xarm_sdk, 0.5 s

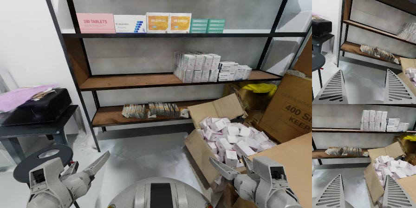R 199 -263 -49, 92 0 -40, 2 -100 3, 119. L 199 269 -42, 92 2 -39, 14 -95 28, 119. Base. Camera -124 25 387, 87 -1 -49, -1 -100 0
right.set_servo_cartesian([199.3, -262.6, -49.5, 176.2, -66.2, 4.3])
right.set_gripper_position(840)
left.set_servo_cartesian([199.3, 268.7, -41.7, 144.6, -61.1, 40.2])
left.set_gripper_position(844)
base.move(0.0, 0.0, 0.0)

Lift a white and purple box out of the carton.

right.set_servo_cartesian([199.3, -262.6, -49.4, 176.2, -66.2, 4.3])
base.move(24.6, 5.2, 0.1)
